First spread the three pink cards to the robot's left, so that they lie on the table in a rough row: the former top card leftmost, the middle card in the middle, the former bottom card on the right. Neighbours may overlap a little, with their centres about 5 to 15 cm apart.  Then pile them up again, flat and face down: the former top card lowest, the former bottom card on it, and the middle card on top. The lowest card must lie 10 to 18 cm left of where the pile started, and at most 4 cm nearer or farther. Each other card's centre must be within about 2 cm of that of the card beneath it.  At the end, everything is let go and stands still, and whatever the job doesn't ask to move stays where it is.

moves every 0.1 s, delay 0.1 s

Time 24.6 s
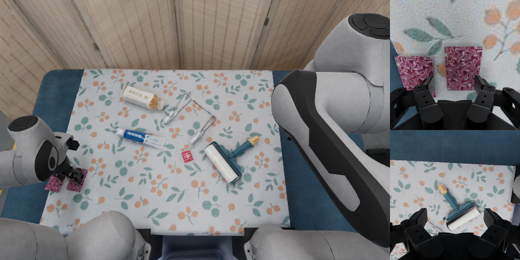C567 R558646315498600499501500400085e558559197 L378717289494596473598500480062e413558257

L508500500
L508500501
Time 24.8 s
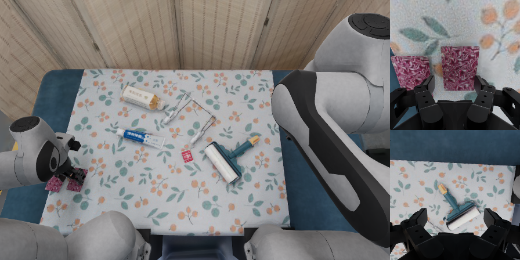C567 R558646315498600499501500400085e558559197 L379717289494596473598500480062e413558257

L506500500
L502499500
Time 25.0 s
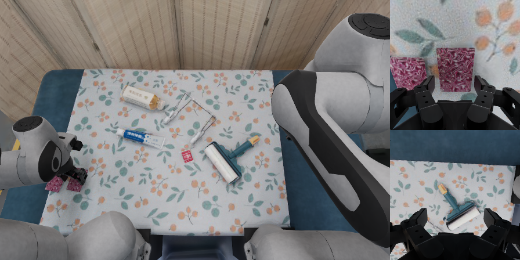C567 R558646315498600499501500400085e558559197 L380717289494596473598500480062e414558257

hold
hold
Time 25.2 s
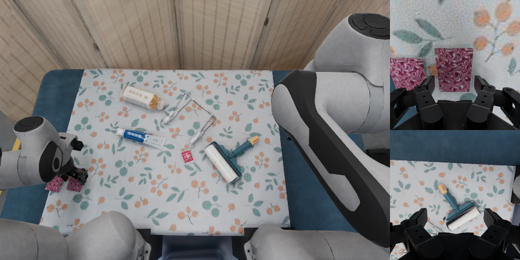C567 R558646315498600499501500400085e558559197 L380717289494596473598500480062e414558257

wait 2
L500503500
L500506500499499499500
L500507500
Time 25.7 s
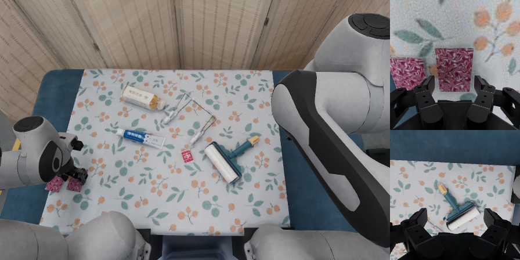C567 R558646315498600499501500400085e558559197 L381718289495596472598500480062e413558258

L499506502
L499503502
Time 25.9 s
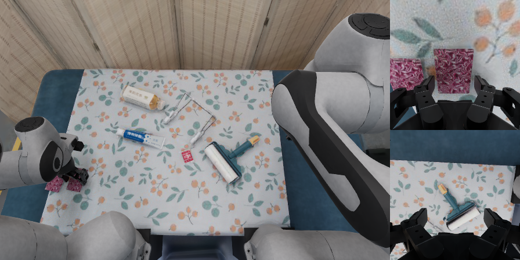C567 R558646315498600499501500400085e558559197 L381719289495596472598499481062e413559259

L500502501
L500502500500500500485
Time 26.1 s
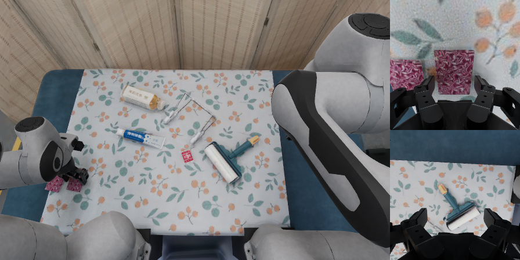C567 R558646315498600499501500400085e558559197 L380719289495596472598499481062e412559259

L500502500500500500485
L500501501501500500489
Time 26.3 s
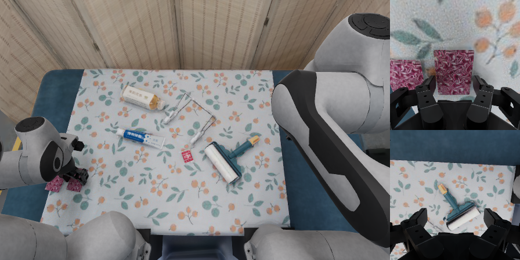C567 R558646315498600499501500400085e558559197 L380719289495596472598499481055e412559259

L501501500500500500495
L501497500500500500490
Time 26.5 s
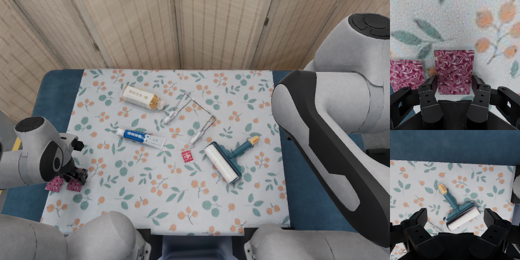C567 R558646315498600499501500400085e558559197 L380719289495596472598500481052e412559259

L500493500500500500490
L500483500500500500490
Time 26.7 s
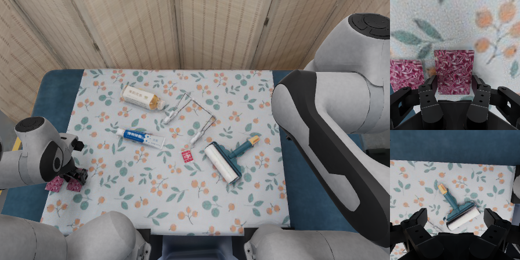C567 R558646315498600499501500400085e558559197 L380718289495596472598500481052e413558258

L500477500
L501484500
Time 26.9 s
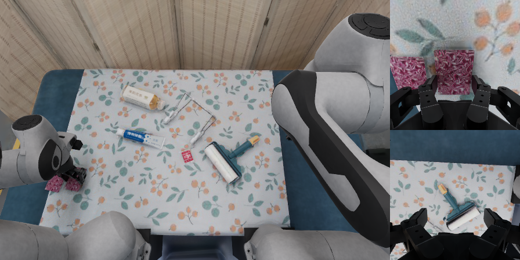C567 R558646315498600499501500400085e558559197 L380714289495596472598500481052e416556254

L501496500
L501503500
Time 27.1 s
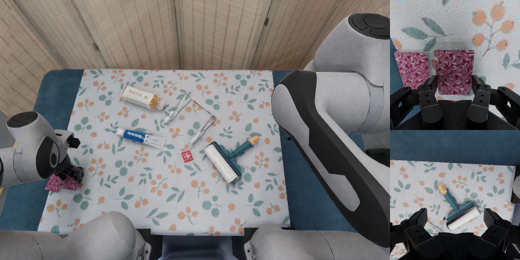C567 R558646315498600499501500400085e558559197 L381712289495596472598500481052e418555252

hold
L499499501
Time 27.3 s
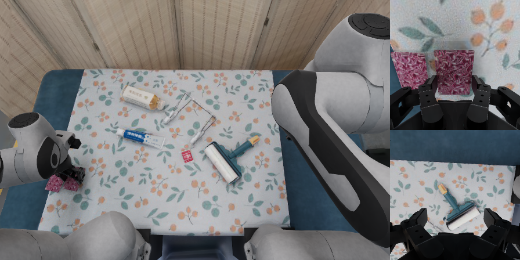C567 R558646315498600499501500400085e558559197 L381713289495596472598499481052e417556253

hold
hold
